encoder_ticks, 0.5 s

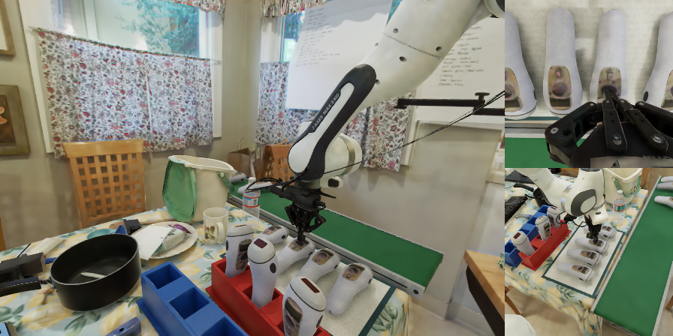R joints 12 42 -25 -115 35 151 75, 574 -142 81, 1 1 -100, 94 -35 1, 0. Camera 456 521 471, 39 -88 -27, -91 -41 4
2189,2526,1765,744,2443,3764,2904,0

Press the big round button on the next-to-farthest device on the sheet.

2196,2538,1758,754,2433,3750,2925,0
